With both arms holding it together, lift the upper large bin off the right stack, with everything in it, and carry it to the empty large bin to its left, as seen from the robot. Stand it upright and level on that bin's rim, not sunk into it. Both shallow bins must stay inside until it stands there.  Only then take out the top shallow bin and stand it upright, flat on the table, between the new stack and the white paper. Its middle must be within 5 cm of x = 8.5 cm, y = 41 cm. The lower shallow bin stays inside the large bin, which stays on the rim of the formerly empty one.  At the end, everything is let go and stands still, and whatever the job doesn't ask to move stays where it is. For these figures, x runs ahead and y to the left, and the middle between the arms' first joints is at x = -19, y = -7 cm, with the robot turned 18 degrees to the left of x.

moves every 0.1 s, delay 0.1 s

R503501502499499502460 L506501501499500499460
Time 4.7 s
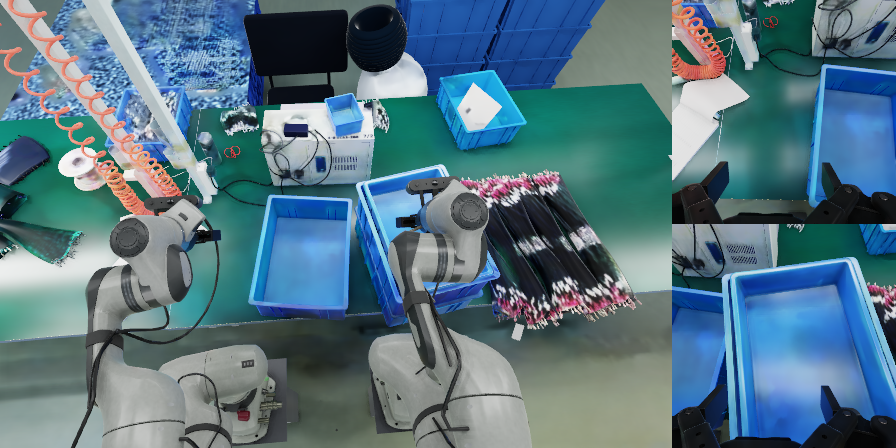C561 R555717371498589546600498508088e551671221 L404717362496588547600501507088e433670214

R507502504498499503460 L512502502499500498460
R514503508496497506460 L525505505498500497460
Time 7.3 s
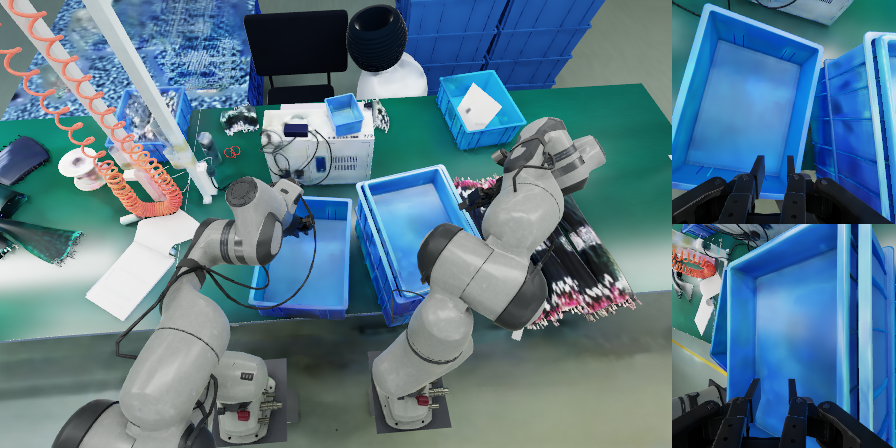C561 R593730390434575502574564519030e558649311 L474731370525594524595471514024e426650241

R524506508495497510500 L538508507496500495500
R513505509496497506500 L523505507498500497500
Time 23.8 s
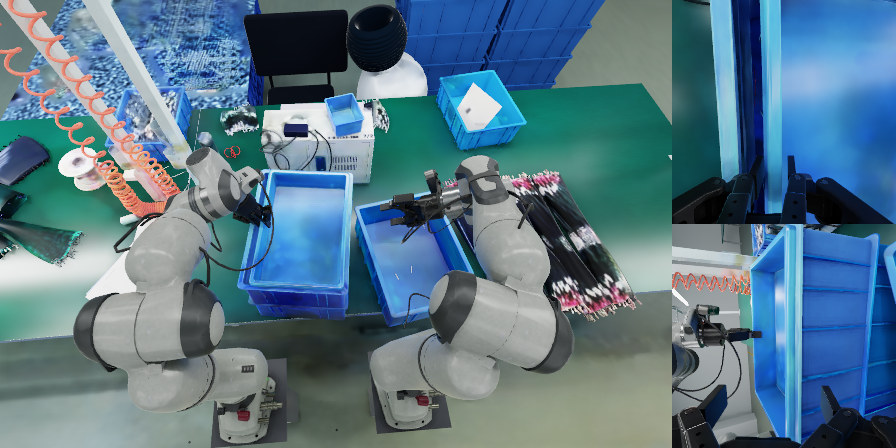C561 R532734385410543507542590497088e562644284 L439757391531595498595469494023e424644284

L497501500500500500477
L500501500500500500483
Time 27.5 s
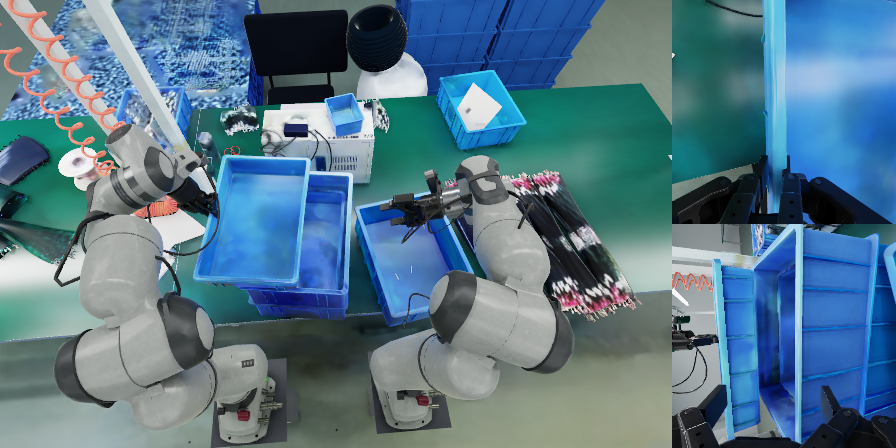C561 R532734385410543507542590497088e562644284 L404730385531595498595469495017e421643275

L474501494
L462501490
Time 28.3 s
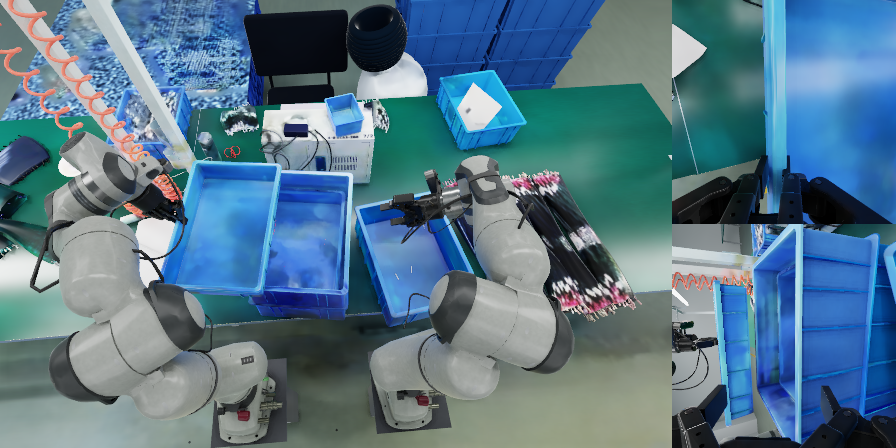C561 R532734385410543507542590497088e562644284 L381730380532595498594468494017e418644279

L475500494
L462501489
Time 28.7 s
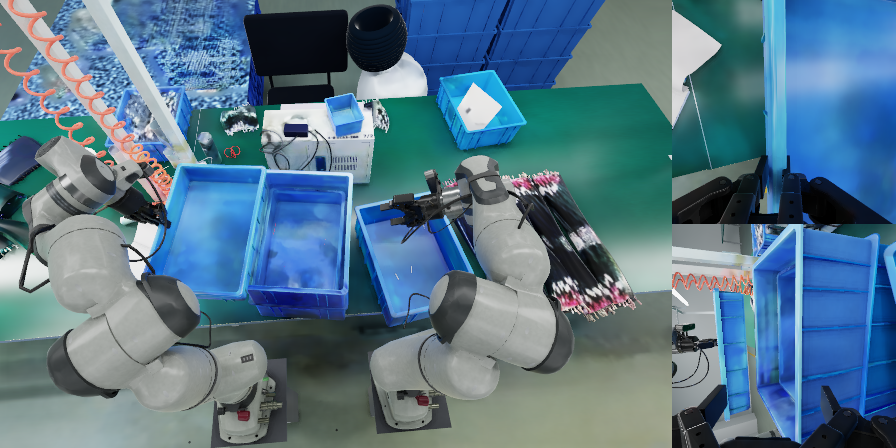C561 R532734385410543507542590497088e562644284 L369730377532595499594468494017e415644282

L475506494
L463508489
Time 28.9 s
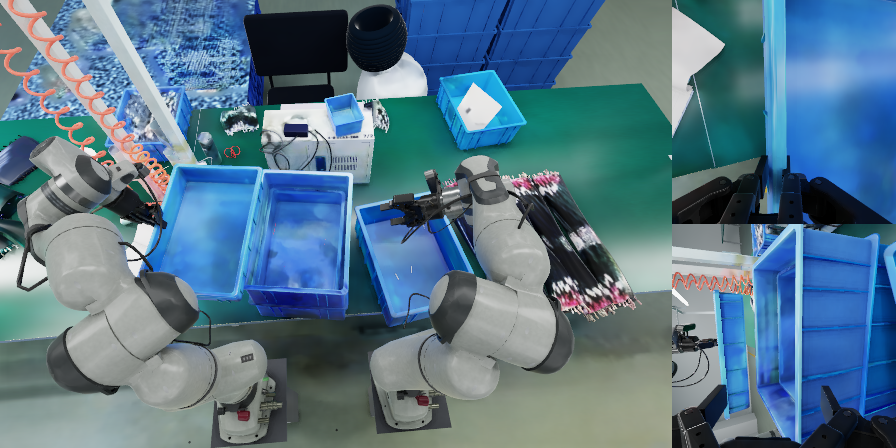C561 R532734385410543507542590497088e562644284 L365731377532595498595468494017e414644284

L475505492
L483511495
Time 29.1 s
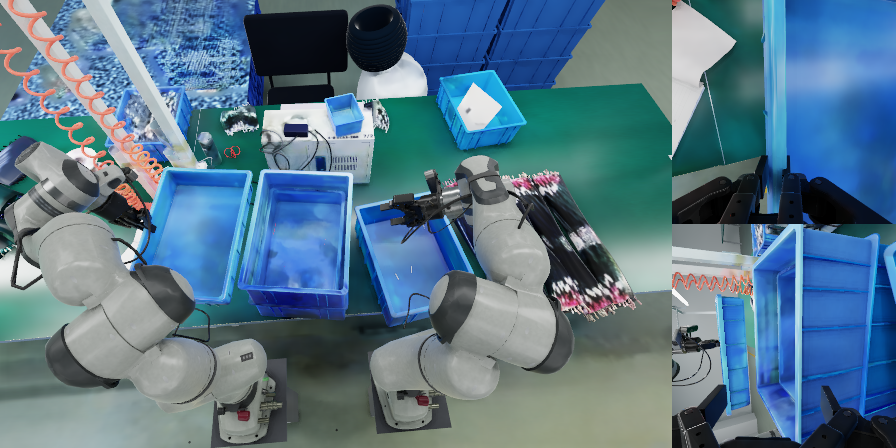C561 R532734385410543507542590497088e562644284 L358733375532595498595468494017e412645286

L481519495
L472527491
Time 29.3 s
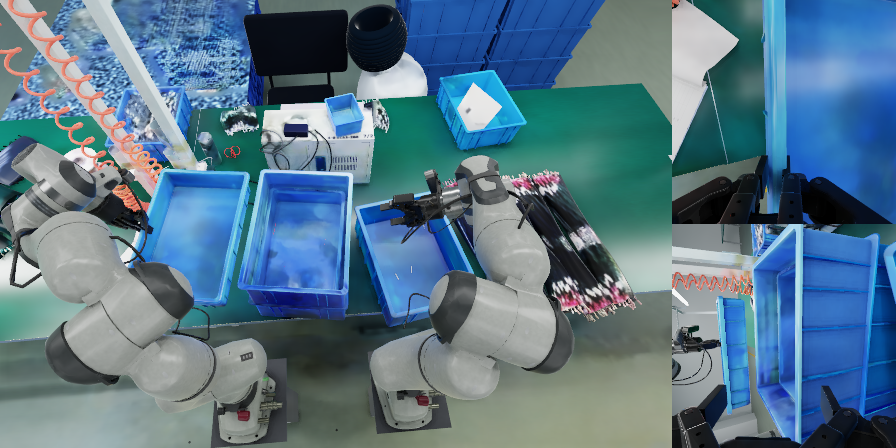C561 R532734385410543507542590497088e562644284 L355736374532595498595468494017e411646288

L481518495
L492519498
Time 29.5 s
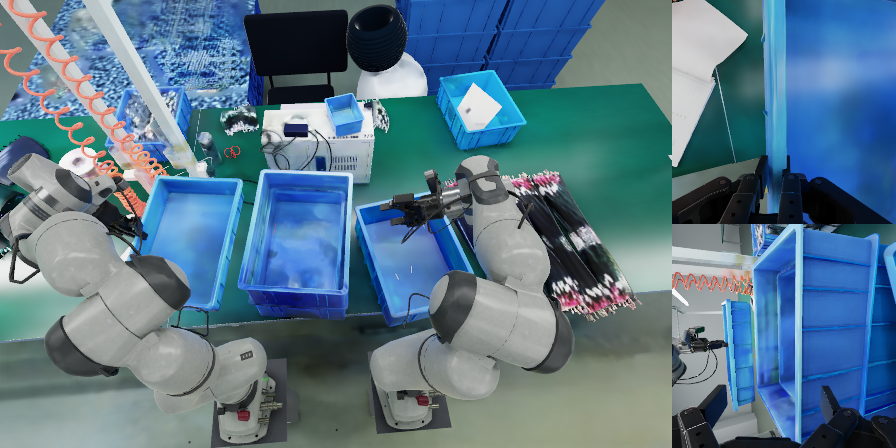C561 R532734385410543507542590497088e562644284 L350741373532595498595468494017e409646290

L495526498
L490538495
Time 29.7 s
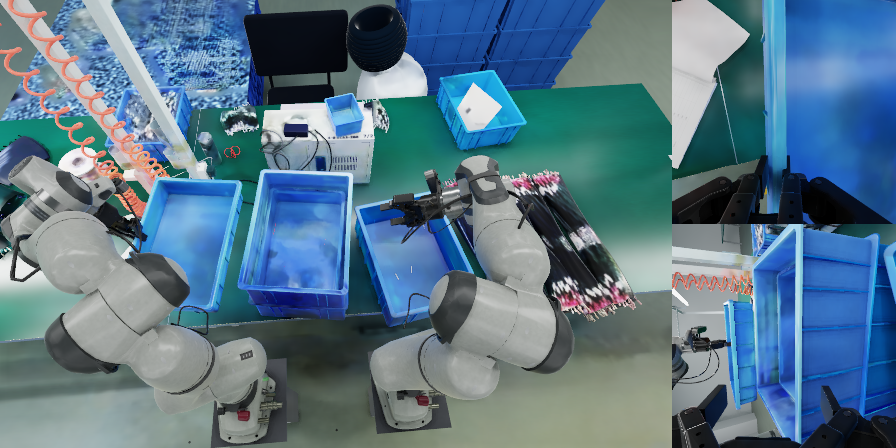C561 R532734385410543507542590497088e562644284 L349745372532595498594468494017e408647292

L492526497
L498522499
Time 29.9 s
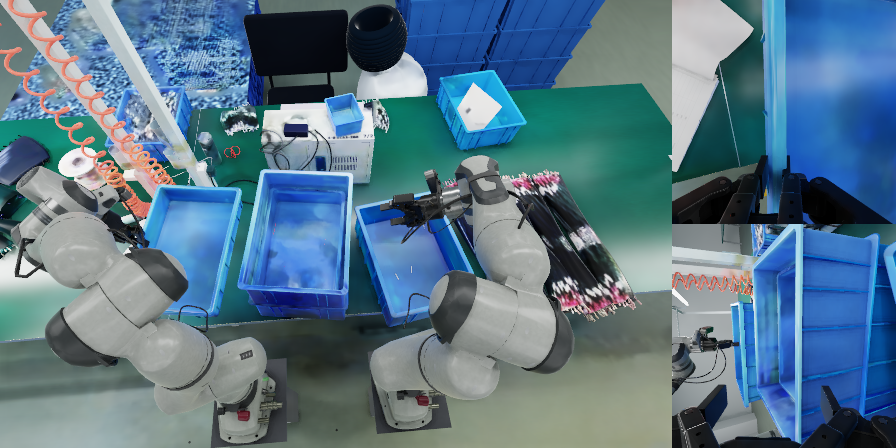C561 R532734385410543507542590497088e562644284 L347753372532595498595468494017e407648294

L502526499
L502539498
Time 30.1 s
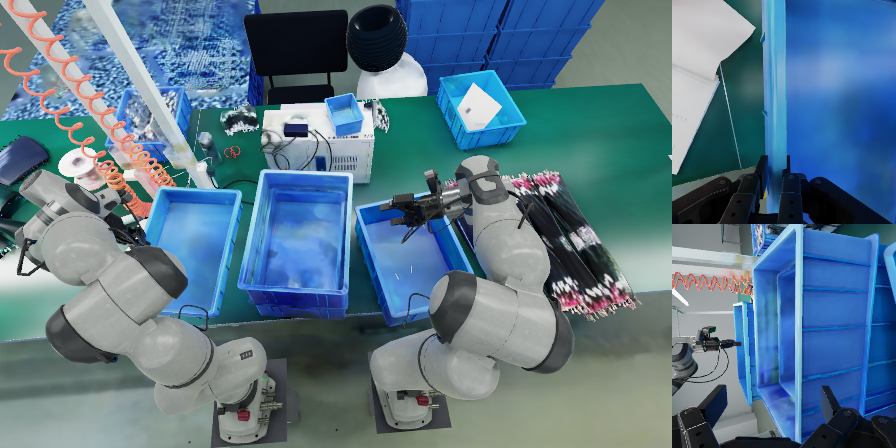C561 R532734385410543507542590497088e562644284 L347757372532595498594468494017e406648296

L500528500
L501523500
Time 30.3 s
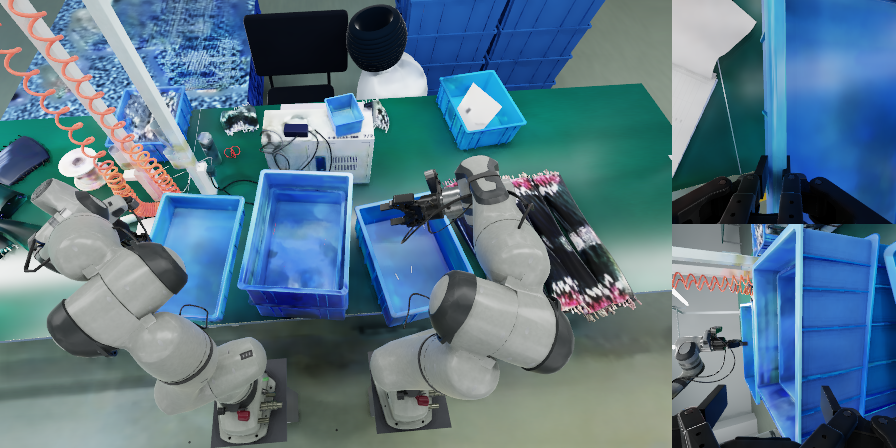C561 R532734385410543507542590497088e562644284 L347765372532595498595468494017e405649298

L503526499
L504539498
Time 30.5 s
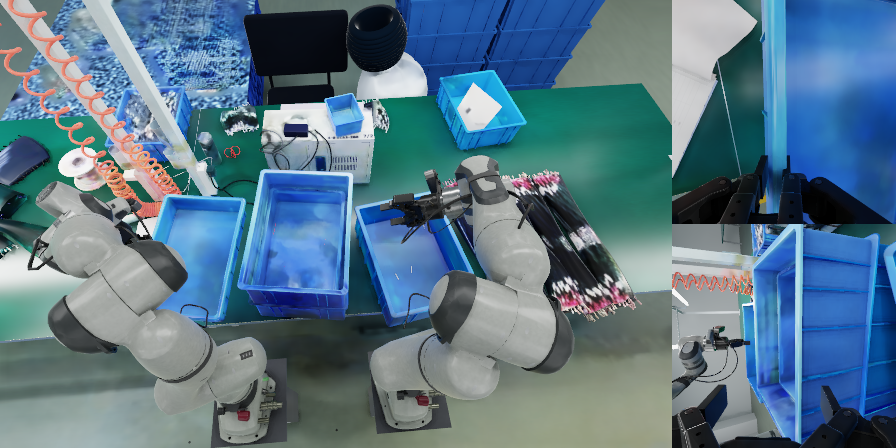C561 R532734385410543507542590497088e562644284 L348769372532595498594468494017e405650301

L502529499
L502523500
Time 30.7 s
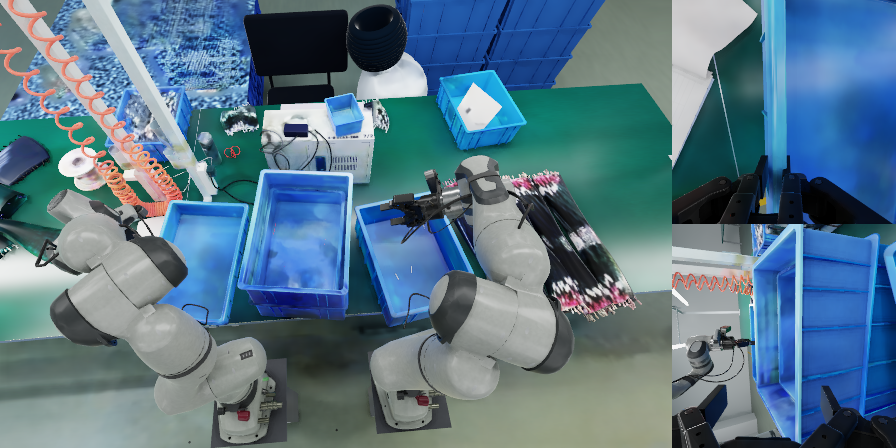C561 R532734385410543507542590497088e562644284 L348777372532595498595468494017e404651303

L503525498
L504538498
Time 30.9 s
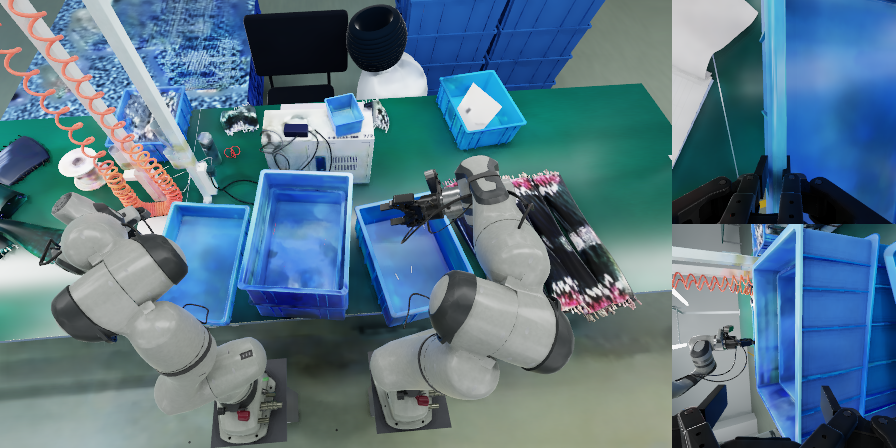C561 R532734385410543507542590497088e562644284 L349780372532595498594468494017e403653306

L502529499
L502524500
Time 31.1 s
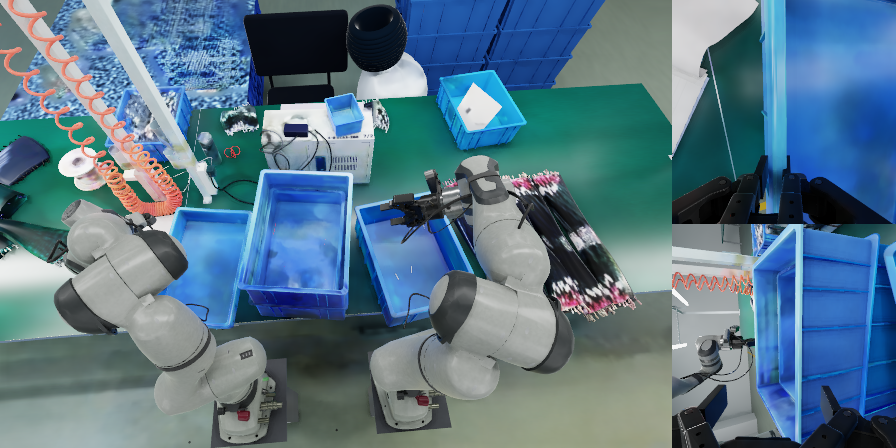C561 R532734385410543507542590497088e562644284 L349789372532595498595468494017e402654308

L503526498
L503538497
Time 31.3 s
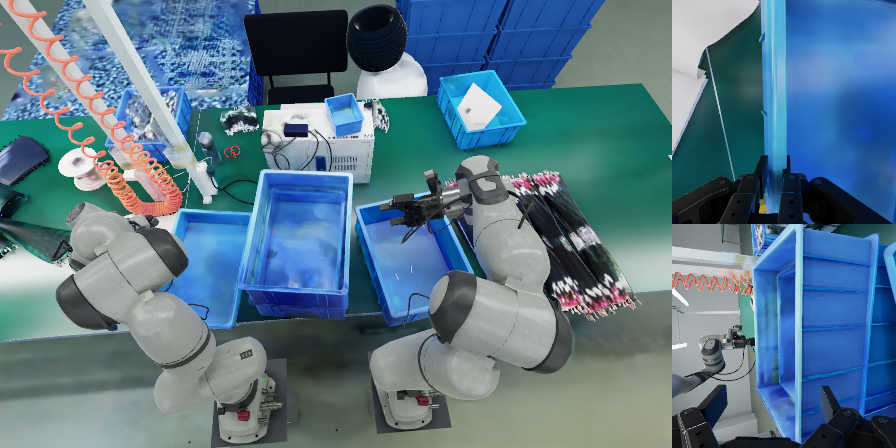C561 R532734385410543507542590497088e562644284 L350793372532595498594468494017e400656311

L502529499
L502523500
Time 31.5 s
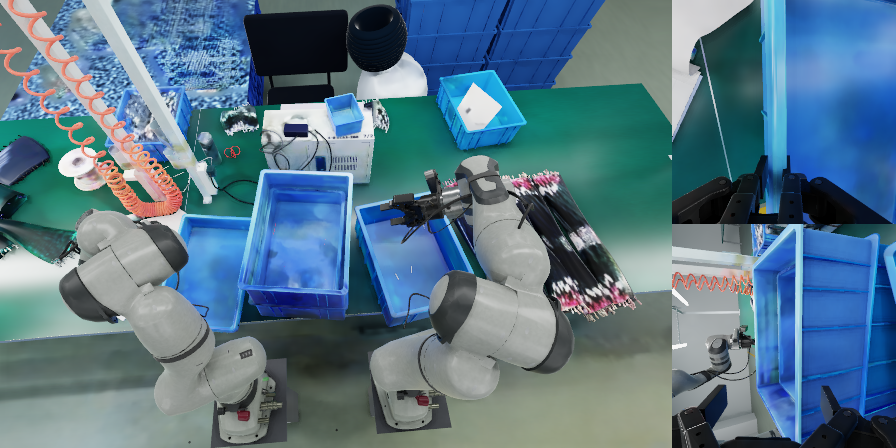C561 R532734385410543507542590497088e562644284 L350801371532595498595468494017e399658314

L502525499
L501536498
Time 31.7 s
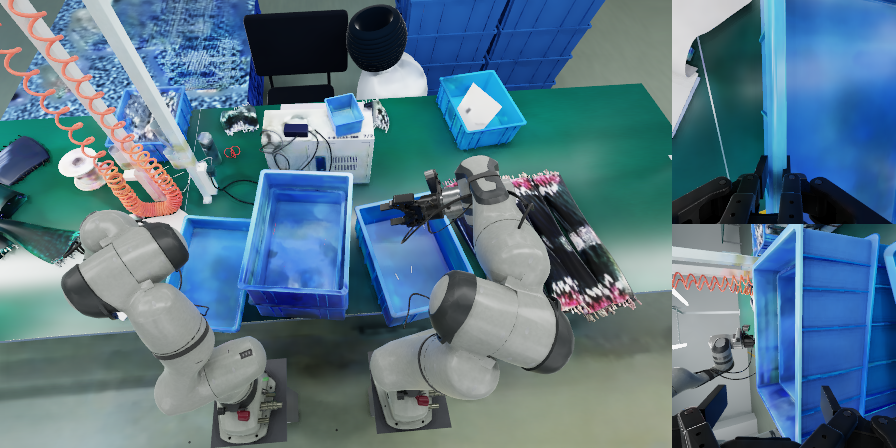C561 R532734385410543507542590497088e562644284 L351804372532595498594468494017e397661317

L501535499
L500524501
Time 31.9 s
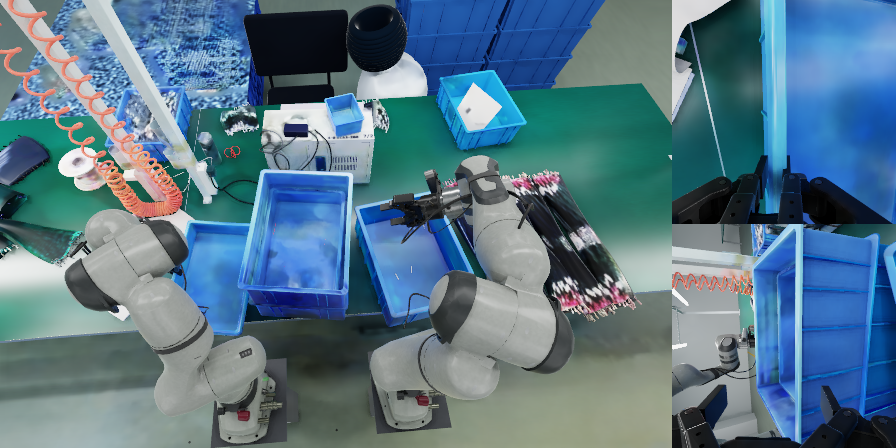C561 R532734385410543507542590497088e562644284 L351813372532595498595468494017e396664321

L500515499
L500514498
